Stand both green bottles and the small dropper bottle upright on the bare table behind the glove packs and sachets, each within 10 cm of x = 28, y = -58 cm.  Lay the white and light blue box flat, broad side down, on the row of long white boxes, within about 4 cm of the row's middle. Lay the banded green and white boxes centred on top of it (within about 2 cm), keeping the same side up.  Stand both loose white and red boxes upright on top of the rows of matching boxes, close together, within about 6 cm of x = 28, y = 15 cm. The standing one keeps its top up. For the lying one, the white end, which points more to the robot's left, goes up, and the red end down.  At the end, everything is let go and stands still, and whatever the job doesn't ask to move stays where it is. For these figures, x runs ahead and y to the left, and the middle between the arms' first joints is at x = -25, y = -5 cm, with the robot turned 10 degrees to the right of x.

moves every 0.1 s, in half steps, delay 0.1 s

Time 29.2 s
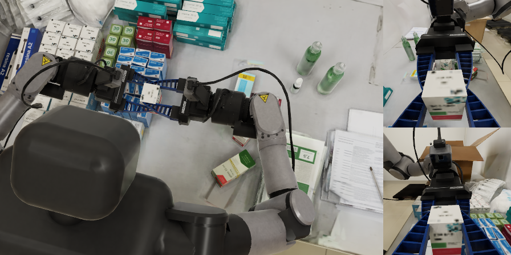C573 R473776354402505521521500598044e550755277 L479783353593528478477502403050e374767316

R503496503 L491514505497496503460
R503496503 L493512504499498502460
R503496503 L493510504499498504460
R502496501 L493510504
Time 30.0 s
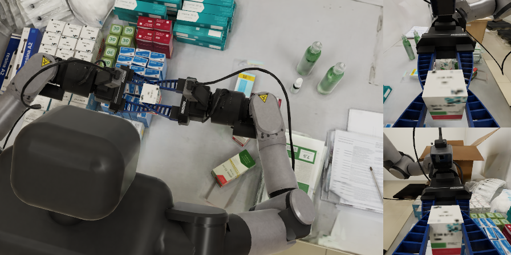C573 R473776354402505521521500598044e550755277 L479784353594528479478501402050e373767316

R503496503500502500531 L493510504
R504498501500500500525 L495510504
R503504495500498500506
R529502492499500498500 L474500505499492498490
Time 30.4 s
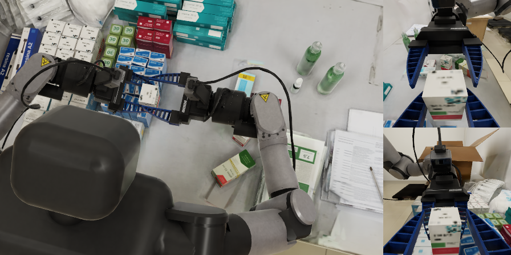C573 R473776355402505521521500598072e551754276 L478785354593530479478500402050e372767315

R555498488 L448500513499486498490
R595506483496512487500 L430498531499470502490
R618514476491518478500 L429494544499456504490
R625534470490520472500 L431492558498448509490
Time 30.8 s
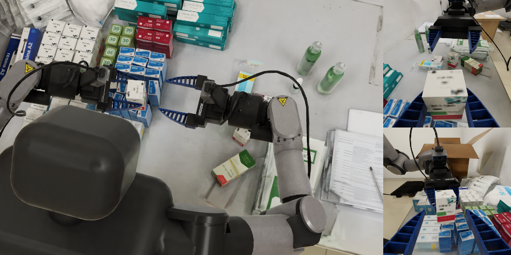C573 R487776352404511525526500597072e556750271 L468785358595530494494499400050e365766308

R621550471487522470500 L435490569495446512490
R616568468485522469500 L439486578495448512490
R610574470485522469500 L444484579493448512490
R606580469483524470500 L443484583493446510490
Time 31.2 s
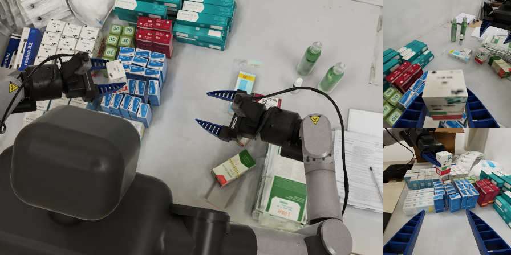C573 R512786347414533538541501591072e564740259 L455783373587539529533495406050e358764299

R603580468483526472500 L443482583494448508490e524520489
R602580464483526472500 L441488582497448503490e542530486
R601580462484528473500 L439488584500448500490
R586566467486524479500 L432500580504448499490
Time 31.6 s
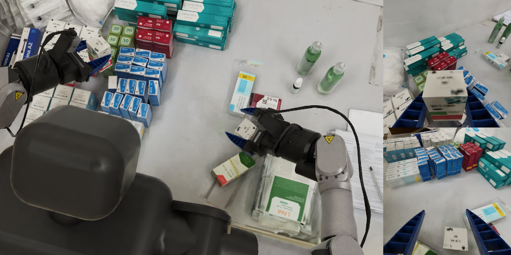C573 R533801342431554548558500582072e567734251 L442782390568546558567493426050e362768296

R568554470487518483500 L429506579510448497490
R537528483491510490500 L425522570517450495490
R511512488 L421532565522452496490
R500504494 L420552553516456499490
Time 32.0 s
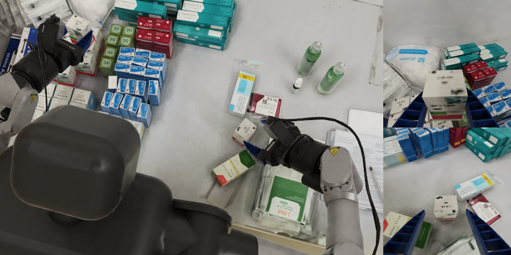C573 R544809338442563551566500575072e568731247 L427784406542537583589497455050e375774290

R498506494 L426560545515460500490
R499504496 L445566526508472500490
R499504496 L464568513502484499490
R499502496 L479550506500492500490
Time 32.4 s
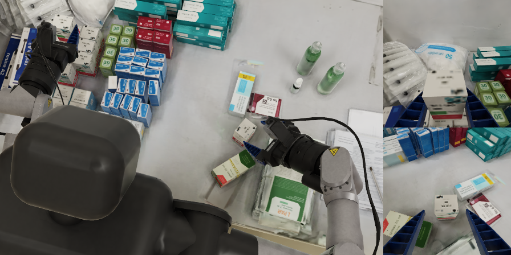C573 R545810338442564551566500575072e568731247 L414796414521529593597500478050e389778284

L490532503
L497512503
hold
L501498502500500500523
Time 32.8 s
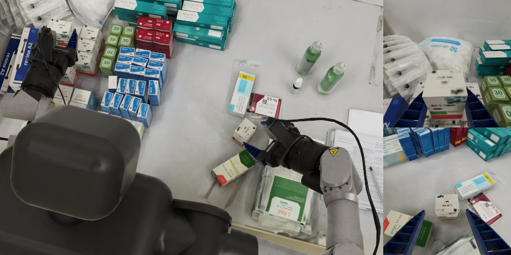C573 R544810337442564551566500575072e568731247 L412802415519529594598500480050e390778284

L501498502500500500523
L501498502500500500520
hold
hold
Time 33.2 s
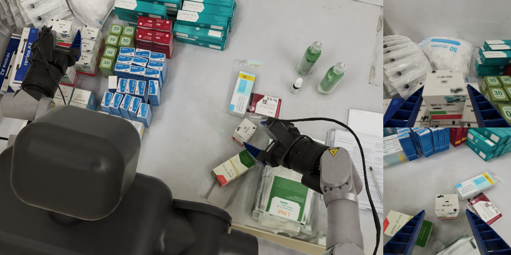C573 R544810337442564551566500575072e568731247 L412802415519530594598500480071e390778283

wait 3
R487520514502498499500 L492482467
R472538527502494499500 L487464435
R466542533 L484464417
R470538532 L485466415
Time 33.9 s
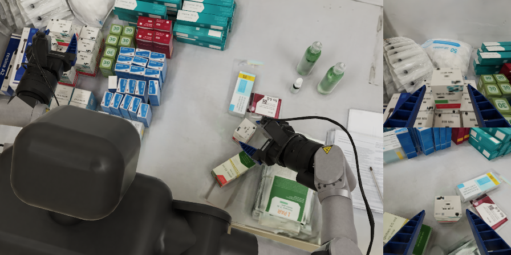C573 R541815340441564550565500576072e566735250 L410797407519529594598500480072e389777277

R478528523 L491482448
R484518515 L499500482
R493508510 L503504497
R497502505 L503502497
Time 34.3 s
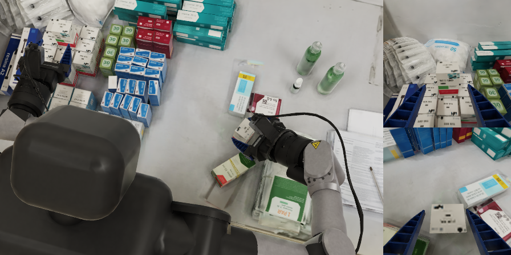C573 R537821344441564550564500577072e564740254 L408793399519529594598500480072e387775268

R499498504500500500460 L503502497
R499500504500500500460 L503502497
R501500504500500500460
R501500504500500500460
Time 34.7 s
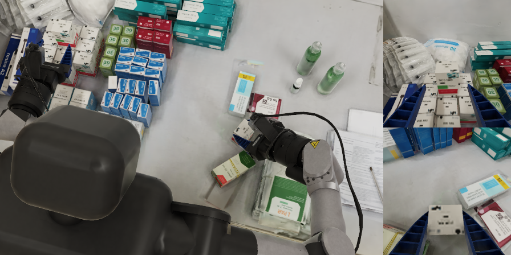C573 R537821344441564549564500577049e564740254 L409793398519529594598500480072e387775267

R501500502500500500460
R498500501500500500460
hold
R494474502 L520490490494516502500
R490448503500498500490 L538480481488534501500
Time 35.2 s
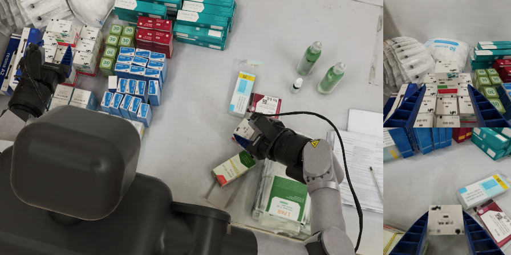C573 R537820344441564549564500577050e565739254 L410793398521531593598500478072e384774268

R465420508502490501490 L552468472485550504500
R437406514502482501490 L563466465483558507500
R408410521503476503490 L568462461488560508510
R394422523505472503490 L567466458490560509510
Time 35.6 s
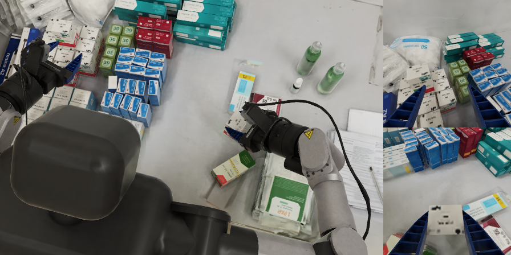C573 R528805346437563545558501581050e568732255 L421788391551541575584497445074e359764279

R383432520503470503490 L569472453495560506506
R383432520502472501490 L571476450499560502500
R379432521502472499490 L569486442501560498500e460426578
R378434519501472498490 L568486441506558492500e494474558
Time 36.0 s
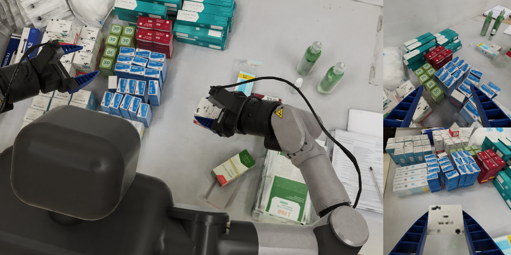C573 R505792350428562532542501591050e569730266 L437782379578544545551497414081e342749296

R378434519503474497490 L566492439505558488500
R378434517503476497490e471512588 L566488441504558484500
R400444513502480499490e468512576 L564488448504556484500
R418452511502484501490 L563490450504558486500
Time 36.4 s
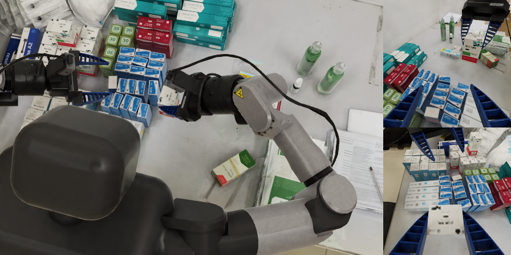C573 R482780353425564520527501596050e565731281 L450781365593536508509498400081e346750307

R460476507502492499490 L583502457503546489500
R487492504 L602512464502532491500
L597518468499518496500
L580518483
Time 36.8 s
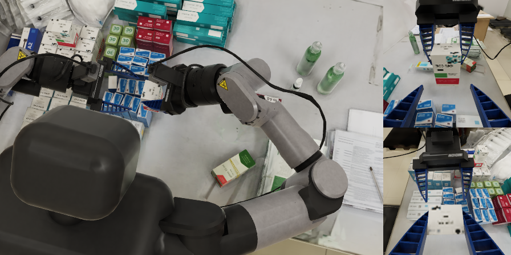C573 R474775355424563517522500598050e562732288 L467782356593530481480500402081e360758318

L554514491e540524503
L536510494e529520498
L517502501
L506500505
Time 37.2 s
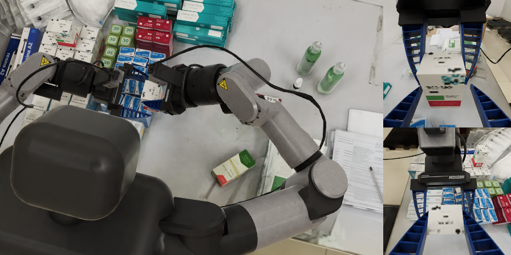C573 R474775355424563517522500598050e562732288 L477785353593530479478500402081e367762320

L501500504502500499460
L501500504502500499460
L501500502500498500460
L501498502500500500460
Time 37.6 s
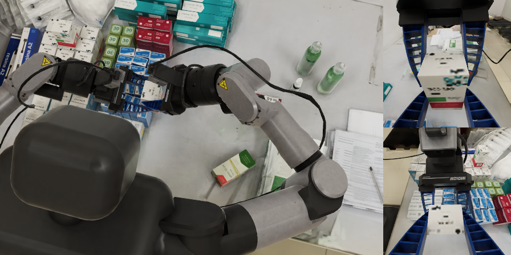C573 R474775354424563516521500598050e562732288 L478785354593530480478501402050e368762320

L501498502500500500460
L501498502500500500460
hold
hold
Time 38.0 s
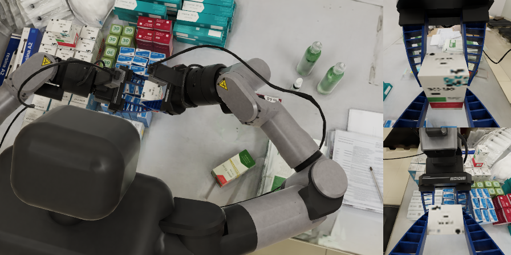C573 R474775354424563517521500598050e562732288 L478785354593530480478501402050e368762320

R500498500499500498525
R500498500499500498525 L500498500
R501498498500498500520
R503500495
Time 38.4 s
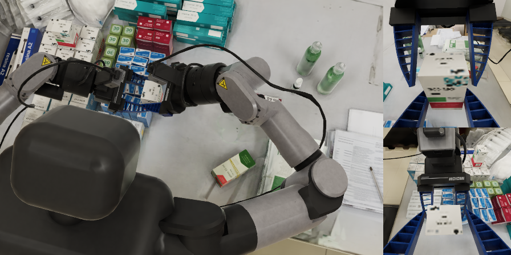C573 R474775355425564517521499598071e562731288 L478785354593530480478500402050e367762320

R523480493498506499500 L471502506500492500490
R543462490498512499500 L441502513500484500490
R552462493498526492500 L422506531499464504490
R551476496497542488500 L419504544498448507490
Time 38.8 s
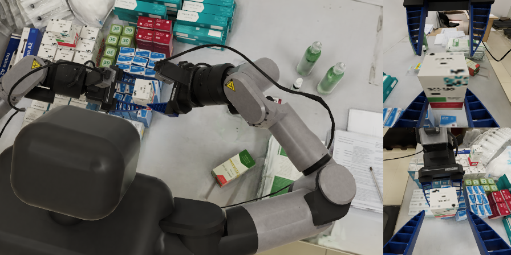C573 R480770354427565522529500596073e565727284 L471785356595530489488500401050e362760315

R558510506494548485500 L421506557495444512490
R567542516487550483500 L425508566494444516490
R573566522485552486500 L428506573494444516490e465476464
R574570524488550487500 L431508572494446516490e488498466
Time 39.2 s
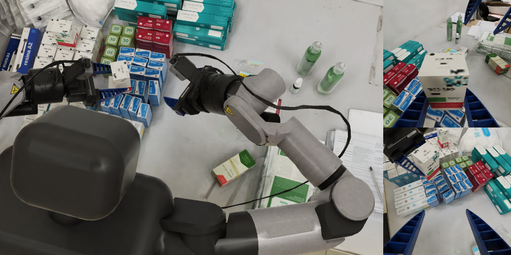C573 R493774358446573542562501579073e570720277 L455786370588539526529497404050e350756303

R574578518486550489500 L430508575495444512490
R573580514487552491500 L427508571496444507490
R574584512488554495500 L419516565500442500490
R574584510491556496500e483560490 L414518563505442496490
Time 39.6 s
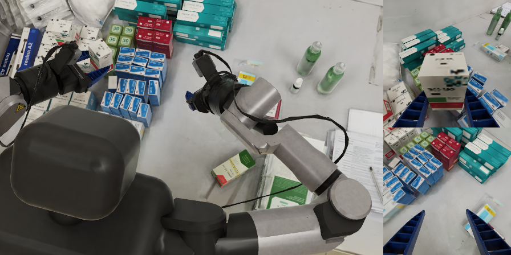C573 R510788364471580552587500549073e569724276 L440788385568546557565497424050e353760294

R571588508491556496500e476570495 L411530551510444493490
R565586510489556499500 L409534545518446491490
R566586512490556501500 L408548535519446492490
R565586510490556501500 L409552531519448494490
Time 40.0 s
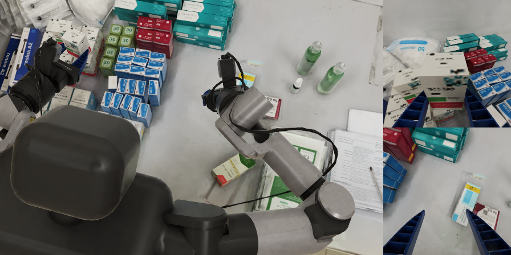C573 R525805368495583555600500509073e565736275 L423793397542535584590499456050e369771278

R554576507490548501500 L431560520512462497490
R544564508492540502500e458556512 L450566513504472499490
R524536503494522502500e468542503 L473552506500484500490
R505514496497508503500 L490534503
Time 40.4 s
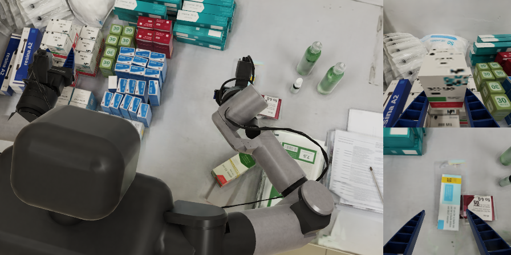C573 R536818370511586549598499479073e558746278 L410805401520528594598500479050e386775270

L494516502
L496506501
L496502501501500502523
Re490514495 L496502501501500502523e510502499
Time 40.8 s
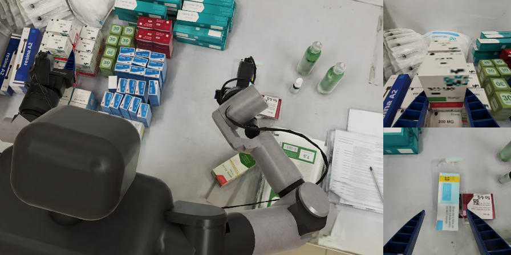C573 R537819370512587549597500477073e556748278 L410808401519528594598500480051e387775271

Re490514495 L498502499500500500520e512502499
L496502499
L496502499
hold
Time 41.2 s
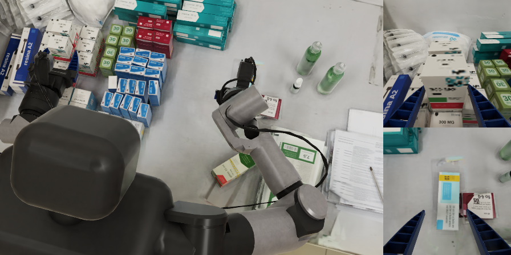C573 R536819369512587548597500476073e555749277 L409808401519527594598500480072e388776270

hold
hold
hold
hold
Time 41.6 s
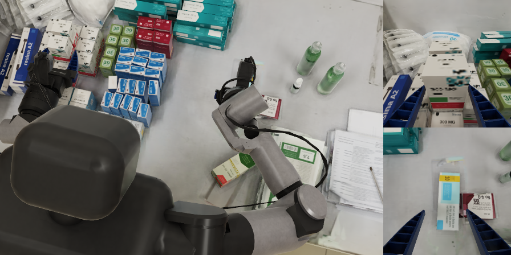C573 R536819370511587549597500476073e555749277 L409808401519528594598500480072e388776270

hold
R508524512 L498490478
R516548527500502500500 L493478454
R517558528 L487466435
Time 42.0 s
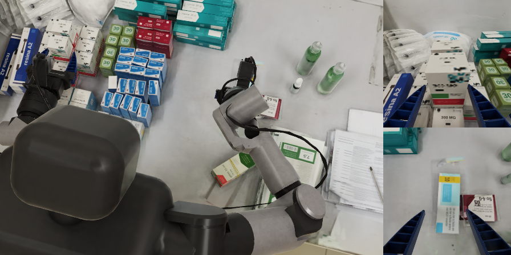C573 R537822371511587549597500477073e554750278 L408806398519528594598500481072e388774267

R510554528 L484462423
R506540519 L454458428
R504526513 L430458437
R502510508 L424464455
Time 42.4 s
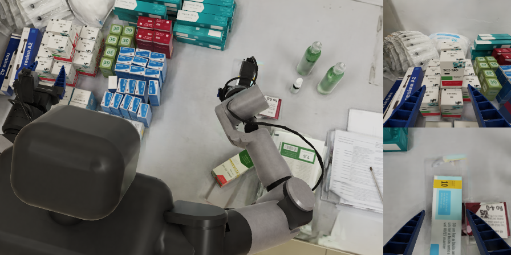C573 R539832376512587548597500476073e550753281 L401798384519528594598499481072e382767254

R501502504e492508500 L437472469
R499500504e494506500 L466484485
L491494496
R502502499499502498460 L502496501
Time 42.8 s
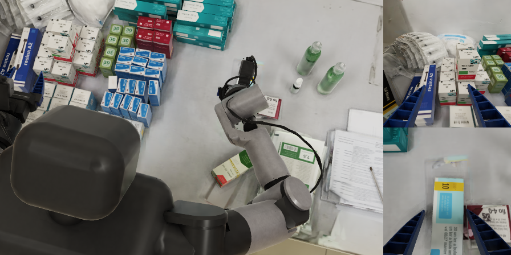C573 R539833377512587549597500476073e549754282 L391794379519528594598500481072e371760249

R502502499500500500460 L502496501
R498500501500500500460 L502496501
R502500501500500500460 L502496501
R501500502500500500460
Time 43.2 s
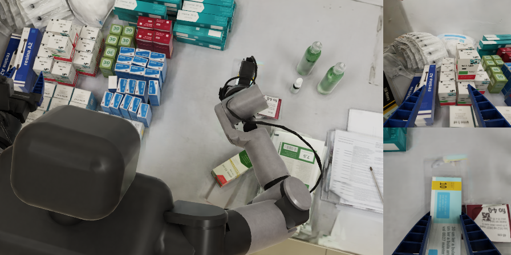C573 R539833376512587548597500476044e549754282 L391794379519528594598500481072e371760249

R500500500500500500460
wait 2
R496474499500496500490
R491450496502492499490
R464430492502474499490
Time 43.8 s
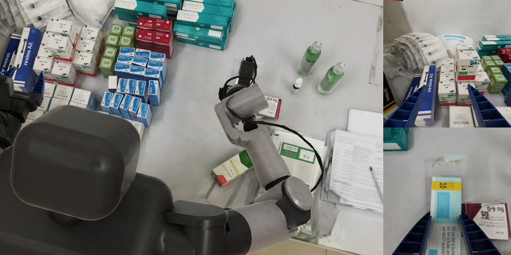C573 R539830376511587548597500477044e550753281 L391794379519528594598500481072e371760249

R441428482500460500490
R419436472502454499490
R405444467502454499490
R395454460500454500490
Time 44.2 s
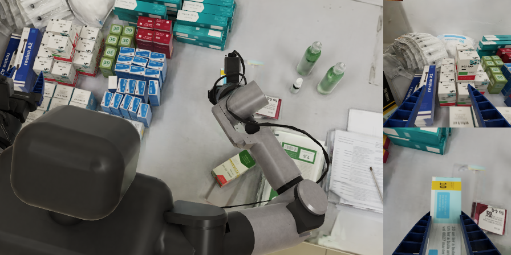C573 R526817372498587550600500505044e556748279 L391794379519528594598500480072e371760249

R395456460502454499490
R390456459502454501490e500496506
R390460457501454502490
R386468458501454502490
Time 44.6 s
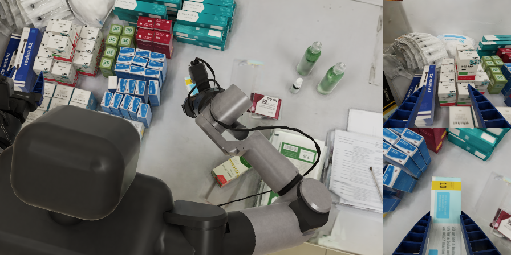C573 R504808363482586547593500537044e557746280 L391794379519528594598500480072e371760249

R385472456502454499490
R384480453500454500490
R383486451500454500490
R387496448500454500490
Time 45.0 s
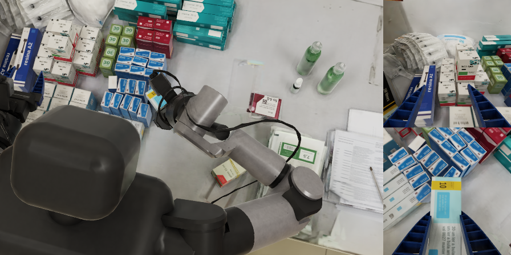C573 R481804354468586539576499565044e553747286 L391794379519528594598500480072e371760249

R386502444500454500490e468498549
R390512445500454500490e463498552
R391518447500450500490
R409538454498454501490
